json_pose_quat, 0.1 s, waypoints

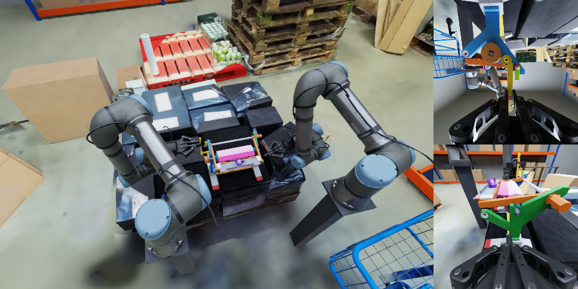R 367 -183 116, 0 87 -50, 100 0 0, 0. L 429 197 257, 0 -100 1, 100 0 1, 12. Camera -264 245 1146, 59 -12 -79, -22 -98 -1
{"right": {"position": [0.367, -0.183, 0.116], "rotation": [0.353, -0.612, -0.613, -0.353], "gripper": 0.000}, "left": {"position": [0.429, 0.197, 0.257], "rotation": [0.504, 0.500, 0.496, -0.501], "gripper": 0.012}}

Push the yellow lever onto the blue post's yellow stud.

{"right": {"rotation": [0.353, -0.616, -0.611, -0.350]}, "left": {"position": [0.428, 0.192, 0.257], "rotation": [0.505, 0.504, 0.490, -0.501], "gripper": 0.000}}
